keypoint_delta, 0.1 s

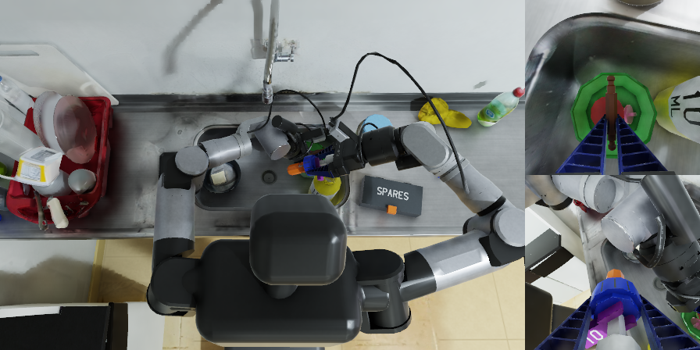R 133 885 341, -85 52 -1, 26 43 87, 56. L 166 1118 471, 57 81 16, 27 1 -96, 13. Camera 1218, 0 94 33, 100 0 0

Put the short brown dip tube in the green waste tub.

R500500500511517535490483465 L500524499497501512504501487
